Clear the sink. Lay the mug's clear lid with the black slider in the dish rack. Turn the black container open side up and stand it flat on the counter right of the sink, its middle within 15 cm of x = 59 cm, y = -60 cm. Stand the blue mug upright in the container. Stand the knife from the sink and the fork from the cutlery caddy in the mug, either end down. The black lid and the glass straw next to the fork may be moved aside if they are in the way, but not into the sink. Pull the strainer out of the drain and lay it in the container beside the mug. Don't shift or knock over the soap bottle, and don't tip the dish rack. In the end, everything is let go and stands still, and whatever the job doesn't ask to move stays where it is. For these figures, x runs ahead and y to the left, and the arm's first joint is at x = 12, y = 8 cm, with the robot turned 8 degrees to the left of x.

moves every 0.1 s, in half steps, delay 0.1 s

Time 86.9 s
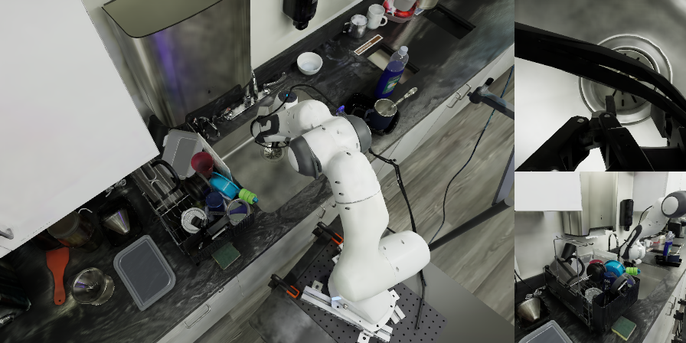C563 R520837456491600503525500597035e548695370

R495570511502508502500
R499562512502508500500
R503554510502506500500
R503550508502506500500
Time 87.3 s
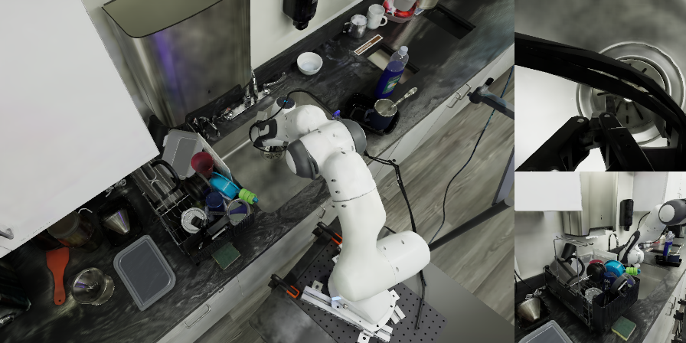C563 R518846457490599503525500597035e548702372

R505548505502506500500
R507548505502506500500
R506546503502506498500
R506544503502506498500
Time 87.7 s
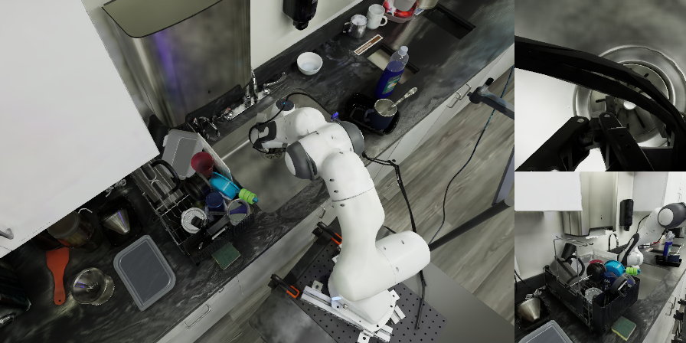C563 R517849457490599503526500597035e547705373

R506544503502506498500
R506538503502506500500
R506534503502506500500
R508528501500506498500
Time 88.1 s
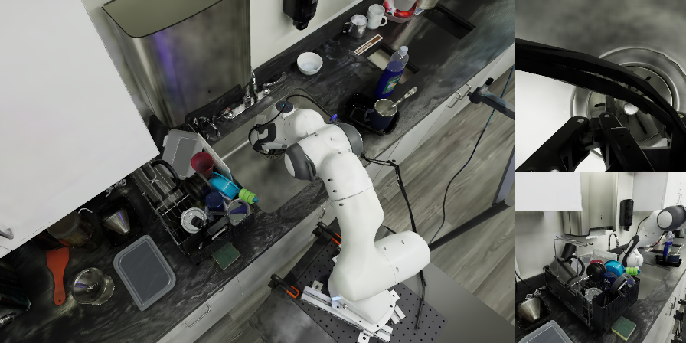C563 R517852458489599503526500597035e547708373

R508524501
R510524501
R510524499
R510522497
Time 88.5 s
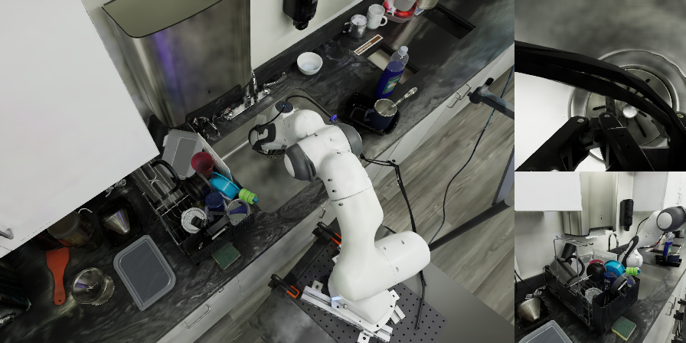C563 R517853458489599503527500596035e547709373

R508516499
R506508501
R504500504
R504500502
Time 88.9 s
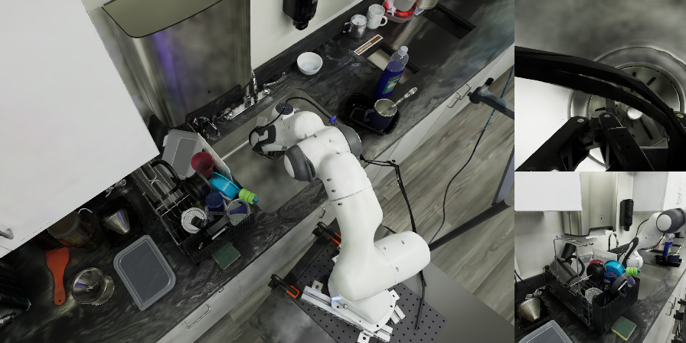C563 R518855457490599503528500596035e547711373

R504500502
hold
hold
R504502500502500500465
R504504500502500500465
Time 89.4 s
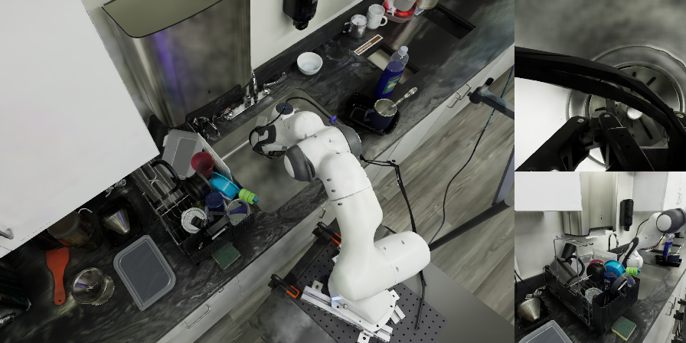C563 R518855458490599503529500596034e547711374

R504506500502500500467
R502504498500498500476
R500502500500498500484
R500504500500498500485
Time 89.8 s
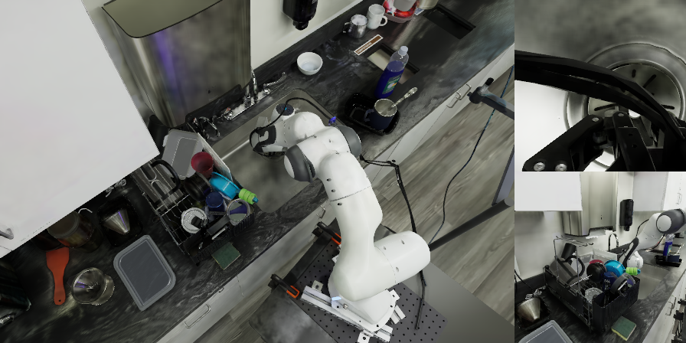C563 R518856458490599504529499596016e547711373

R500496500500498500485
R500486500
R500478500
R500468500
R502440500
R504410502
R523370507498500500490
R542340513496502498490
R571342508490502497490
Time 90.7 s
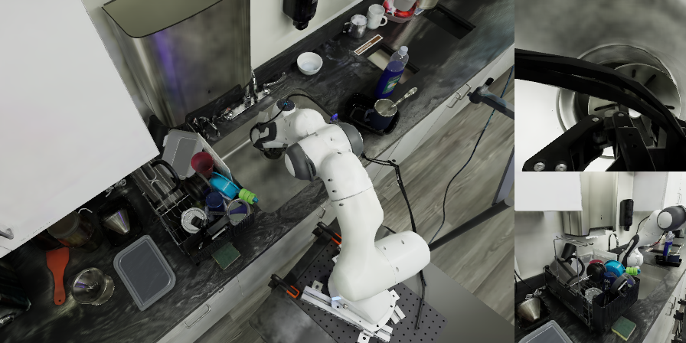C563 R521845463491599506530497595016e548705373

R593356503486502498490
R609376503483504496490
R619392504483502496490
R622398506485502494490
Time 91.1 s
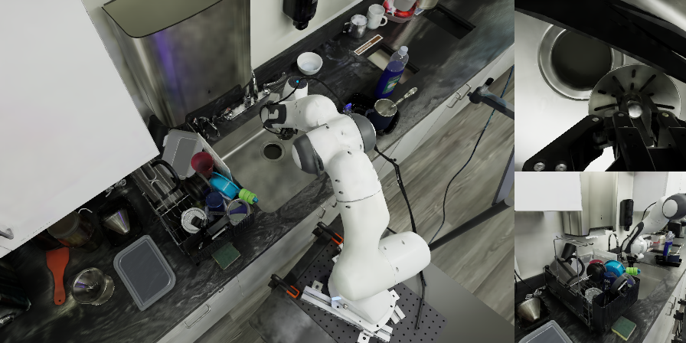C563 R533828468493600503534499594016e552694371

R618400510487500493490
R613398515489500493490
R611396517491500491490
R611398519491500491490
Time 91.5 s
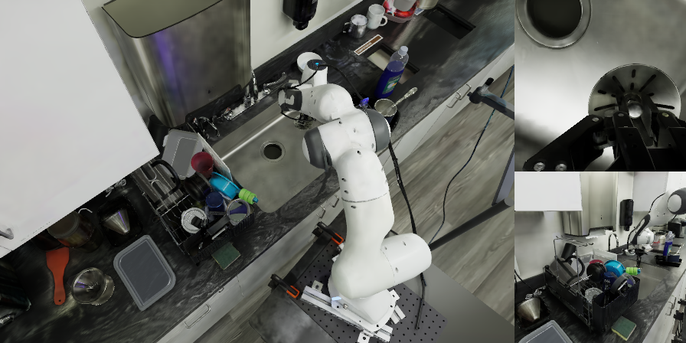C563 R553815473498600500538501593016e559689371

R613400519491500491490
R602414514491500493490
R592426511491500493490
R584438508491500495490
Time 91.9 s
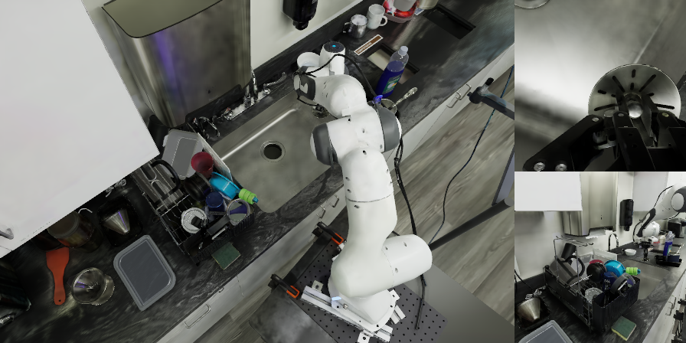C563 R570802478503600498541500591016e563686371

R557454501492498497490
R559462501494498497490
R567466502493498495490
R579464505493500493490
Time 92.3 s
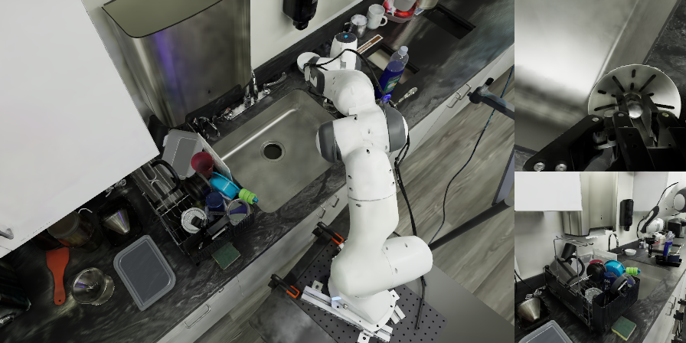C563 R581796480506600497544500590016e567686371

R565472504493498495490
R569480506493500495490
R575488505493500495490
R587492506493502493490
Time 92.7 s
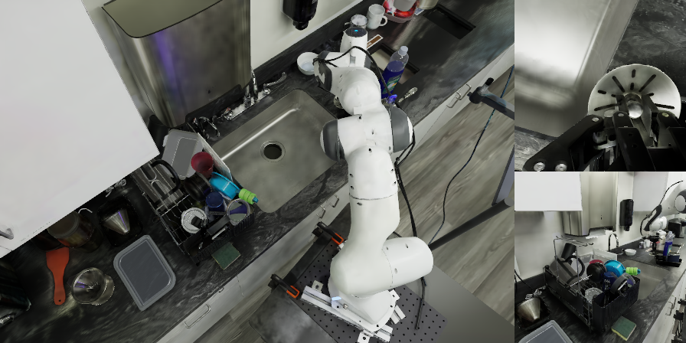C563 R593792482510599496547499588016e571687372

R569494504493500495490
R567512502494500497490
R566530500494500497490
R558534497494498497490
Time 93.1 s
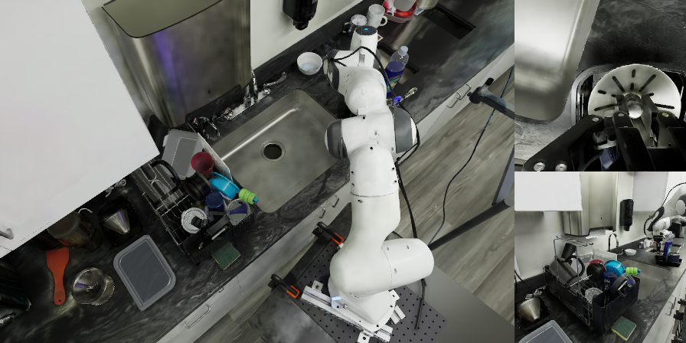C563 R604794483513599495551498586016e574691374

R546546495494496499490
R532548494496496498490
R520546498496494500490
R512534501498494500490
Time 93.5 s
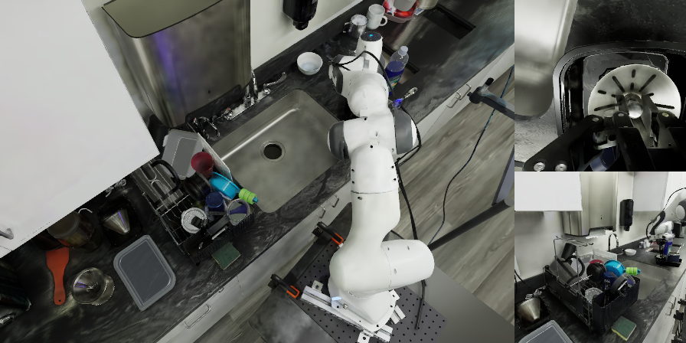C563 R610801482514599492552499586016e576695376

R510526503500494502490
R508520503500494502490
R508516501500494504490
R506516501500494504490
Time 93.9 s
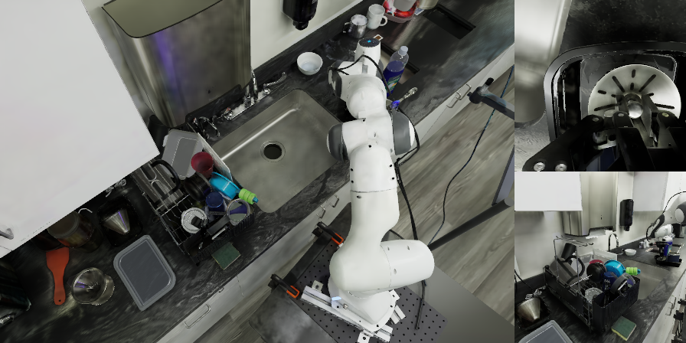C563 R611806481515599492552499586016e576698377

R506516501500494504490
R504516502500494504490
R504516502500494504490
R502512502501496506490
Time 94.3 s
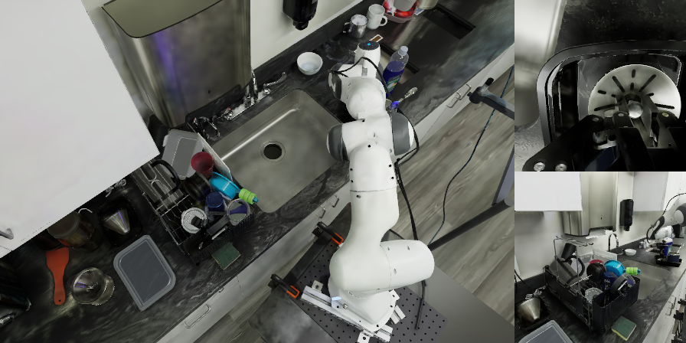C563 R612809481516598492551499586016e576699378

R502506502501496506490
R500500502501496506490
R498498502501496506490
R496498502501494506490
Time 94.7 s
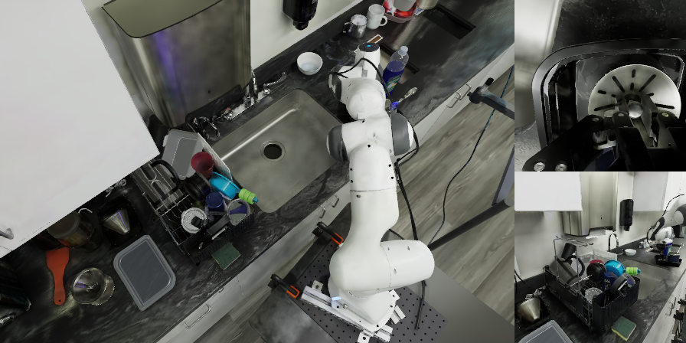C563 R613810481516598492551499586016e577700378

R496498502501494506490
R496498502501496506490
R496498500
R496498500
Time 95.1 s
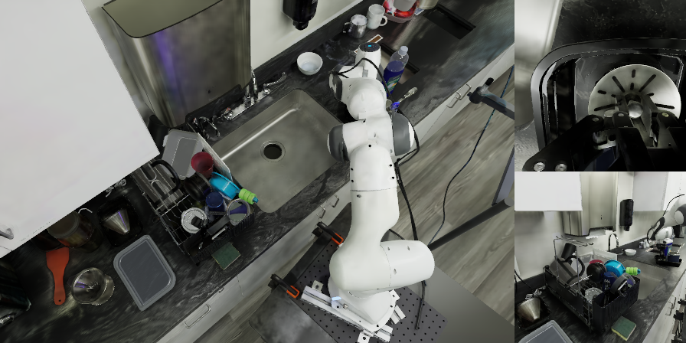C563 R613810481515599492550499587016e577700378

R496498498
R496498498
R496498496
R496498496
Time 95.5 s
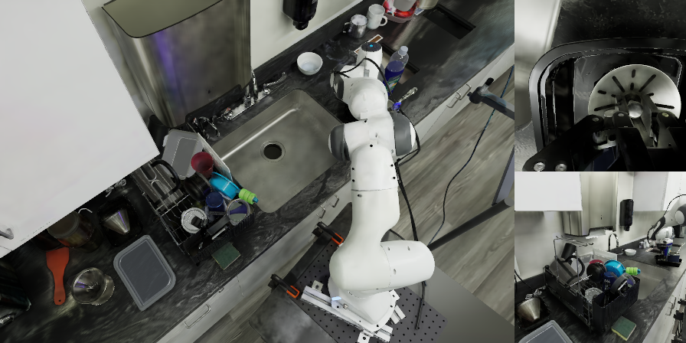C563 R613810482514599493549499587016e578700378

R496498496
R498498496
R498498496
R500498496
R500498496
R500498496
R500498496
R500498496
hold
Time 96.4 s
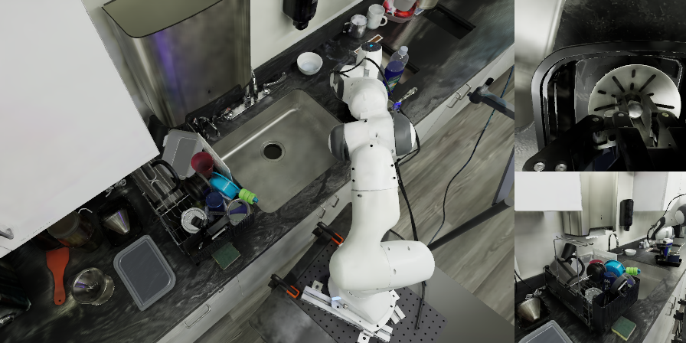C563 R613810482513599493549500587016e578700378

hold
hold
hold
hold
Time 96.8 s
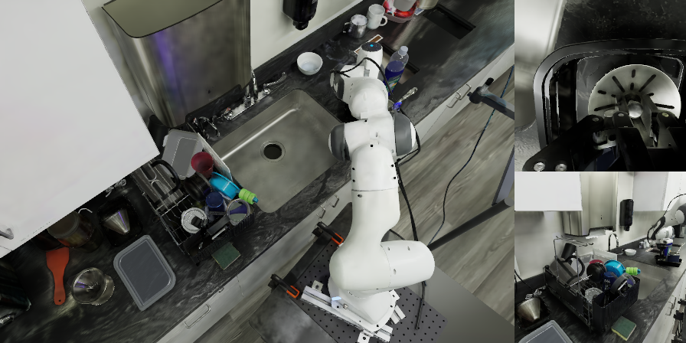C563 R612810481513599493550500587016e578699378

R500500500500500500514
R500498500500500500510
R500496500500500500510
hold
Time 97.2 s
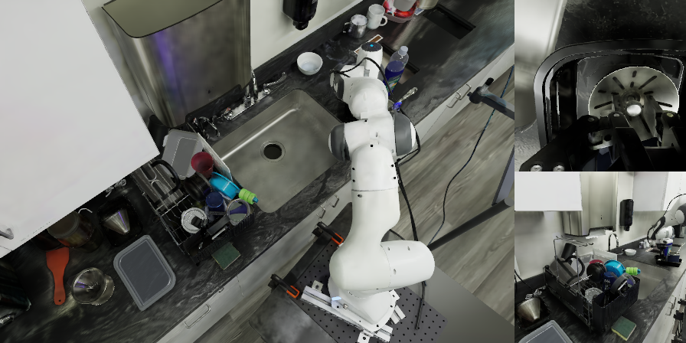C563 R612810481513599493550500587026e578699378

R496466502
R493436505
R480394500
R471364493496500498500
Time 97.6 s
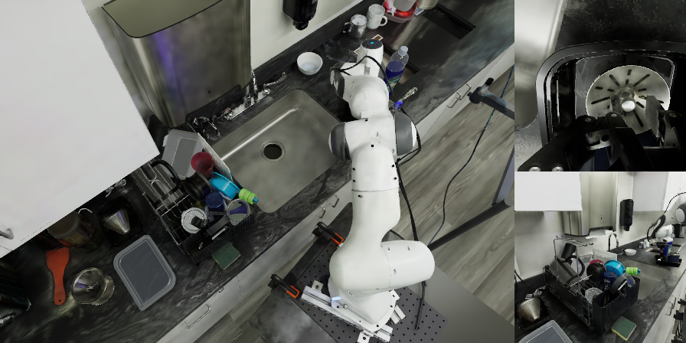C563 R611804483512599494549499587026e577695376

R447368464490496497500
R426386436486496498500
R422424419485494496500
R429452414485494494500
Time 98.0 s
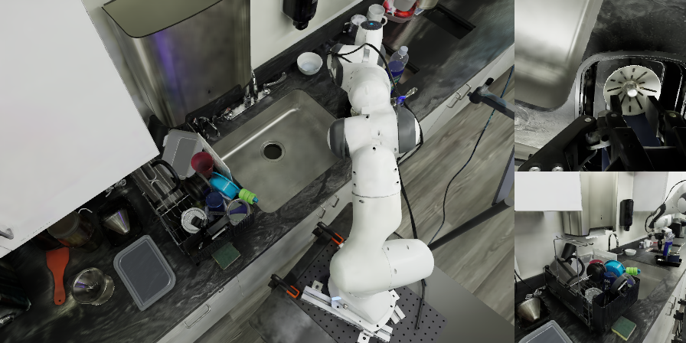C563 R599785479510599492547503588026e573685371

R441468412487494493500
R467480429489498493500
R472478431491498491500
R470474433493496491500
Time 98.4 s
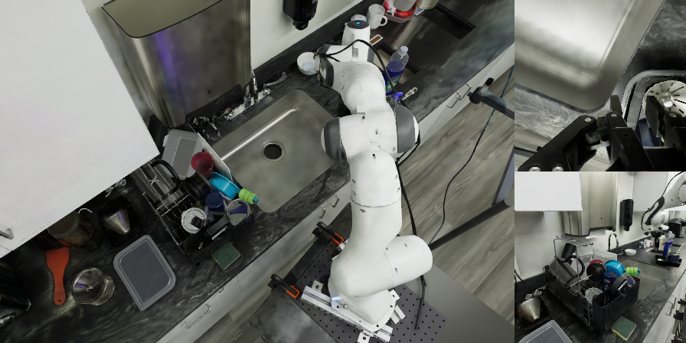C563 R588781469509599487542508590026e567675365

R461468430493494491500
R469470443495496493500
R469470441497496492500
R469470439497494490500
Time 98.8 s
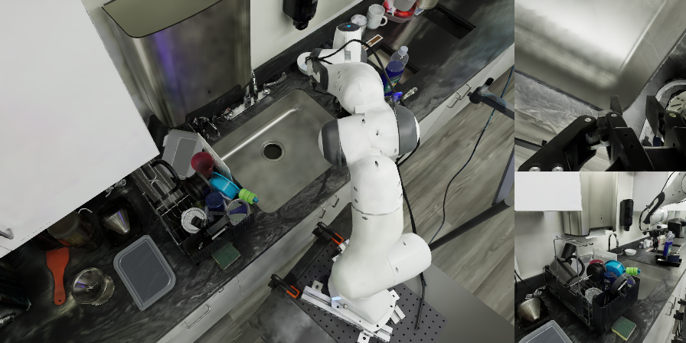C563 R579778461510598484538511592026e565669359

R464470434497492490500
R474474449499494490500
R472472449501494492495
R472472447501492492495
